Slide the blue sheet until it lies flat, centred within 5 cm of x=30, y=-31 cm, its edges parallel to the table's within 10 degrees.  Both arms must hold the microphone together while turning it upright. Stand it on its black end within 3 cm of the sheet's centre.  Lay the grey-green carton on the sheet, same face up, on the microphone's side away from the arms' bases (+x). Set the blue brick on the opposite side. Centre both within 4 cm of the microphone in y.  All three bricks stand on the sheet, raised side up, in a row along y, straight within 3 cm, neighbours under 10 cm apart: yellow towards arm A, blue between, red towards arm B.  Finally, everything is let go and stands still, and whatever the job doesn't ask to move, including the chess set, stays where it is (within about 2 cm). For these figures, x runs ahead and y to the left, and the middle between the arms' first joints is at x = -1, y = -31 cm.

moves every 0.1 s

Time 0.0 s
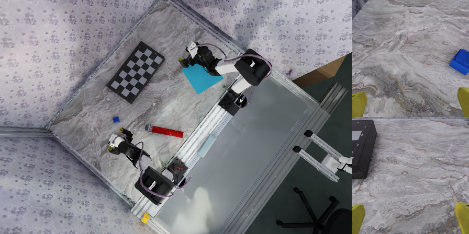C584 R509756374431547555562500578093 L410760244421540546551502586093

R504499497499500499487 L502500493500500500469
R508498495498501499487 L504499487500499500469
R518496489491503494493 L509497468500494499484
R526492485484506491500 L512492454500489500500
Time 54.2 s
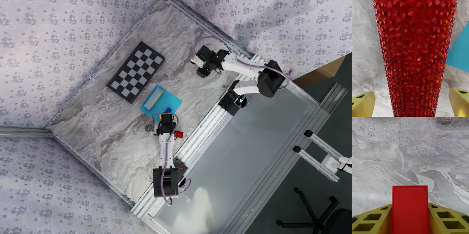C584 R535761343475597507550507586030 L493770251490599505515497599075

R451489469500455511490
R451489466500455512490
R453489462500454513490
R454489460499454513490
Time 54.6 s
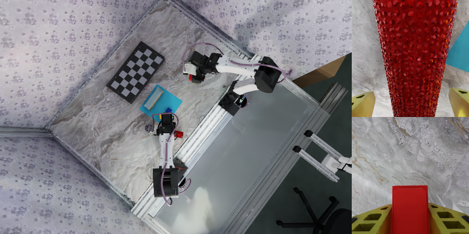C584 R524761332470595493508510599030 L493770251490599505515497599075

R455488459498454513490
R456487458498454514490
R458487455497453515490
R460487452497452515490
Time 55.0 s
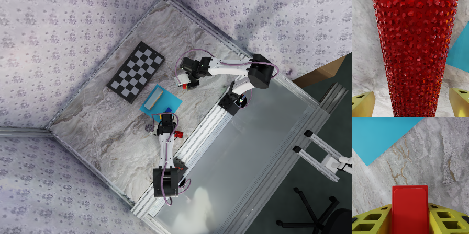C584 R514760320469592477463511592030 L493770251490599505515497599075

R456489444496451516490
R453489436495450516490
R457496439494460514490
R462501447494471512490
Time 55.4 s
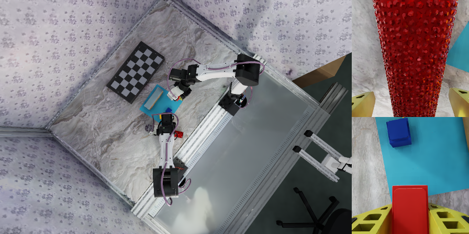C584 R502761302475589462426508567030 L493770251490599505515497599075

R476513466495483509490
R484523480496491507490
R489521490496495506490
R495519492496496504490
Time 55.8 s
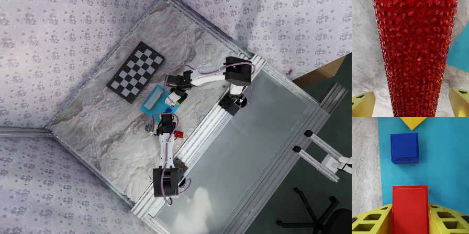C584 R498768298475588459420506560030 L493770251490599505515497599075

R496512492496497503490
R496506491496497504490
R498502491496497503490
R500501491496497502490
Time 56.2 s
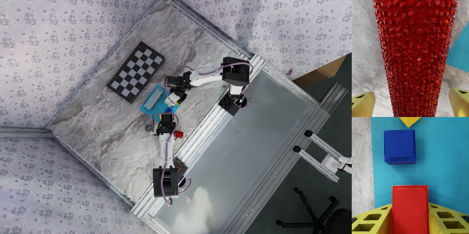C584 R497771298473587459420503560030 L493770251490599505515497599075

R501501491495497501490
R502501491495497500490
R503501491495497500490
R503501491496497500490
R503501491496497500490
R503501491496497500490
R503501492496497500490
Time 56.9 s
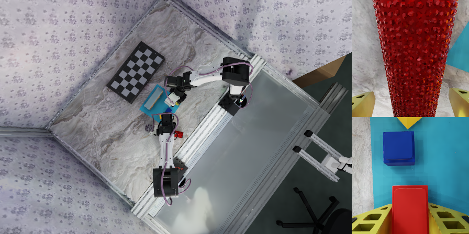C584 R496771298473587459420503560030 L493770251490599505515497599075

R503501492496497500490
R503501492496498500490
R503501493496498500490
R503501493497498500490
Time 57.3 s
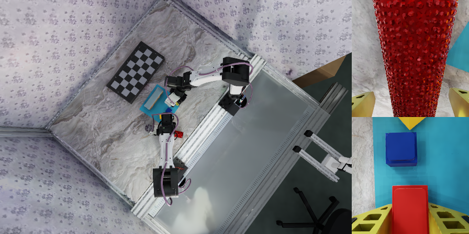C584 R497771297473587458420504559030 L493770251490599505515497599075

R502501493497498500490
R502501494497498500490
R502501494497498500490
R502501494497498500490
R502501494497498500490
R502501494497498500490
R502501494497498500490
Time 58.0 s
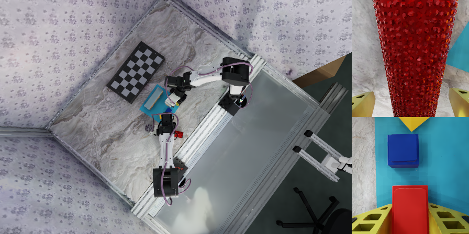C584 R497771297473586456419504559030 L493770251490599505515497599075

R502500496
R501500497
hold
hold
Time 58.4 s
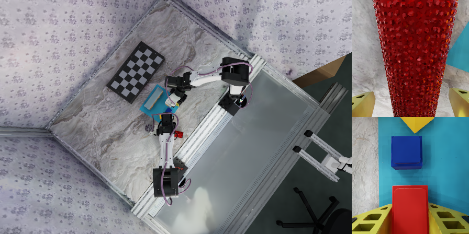C584 R497771296473585455419505558030 L493770251490599505515497599075

hold
R501500499500500499523 L500500500499500500460
R500500499500500499523 L500500500499500500460
R500500499500500499520 L500499500500500500460
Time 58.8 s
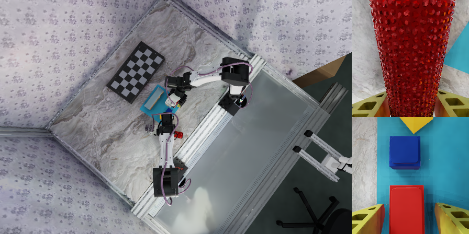C584 R497771296473585455418505558051 L493770251490599505515497599039

L500499500500500500461
L500499500500500500462
L500499500500500500462
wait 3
R500492501
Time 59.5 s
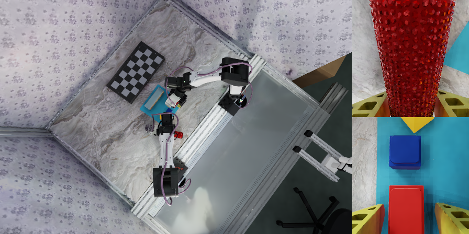C584 R497771295474585455418505557051 L493770251490599505515497599039

R500485501
R499466501498502499500 L500492500
R499448501497504499500 L500485500
R496442504489512495525 L500468501501500499490
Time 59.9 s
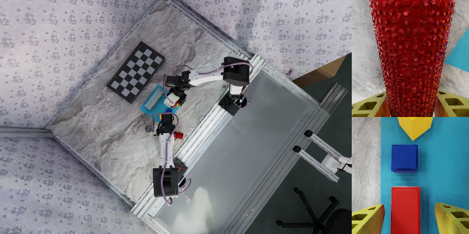C584 R496764295475585454419508558057 L493769249490600502516500599039

R494443508482519490525 L500451504503500497490
R493453513476526483513 L499441516513501489490
R493461517472530478500 L498440522520503482490
R492468516469530475500 L494450530525506477490
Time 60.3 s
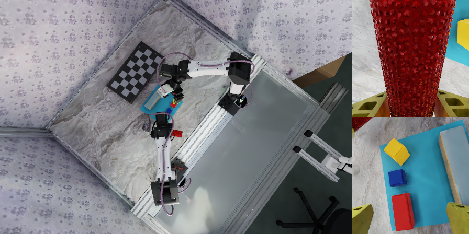C584 R489749299471577443435528571076 L491755253499599512513488598039

R492473515467529473500 L495457540529510474490
R491473515466529472500 L497463548533513476490
R490470515465528473500 L498465554536514479490
R488469515464528473500 L497466560540515483490
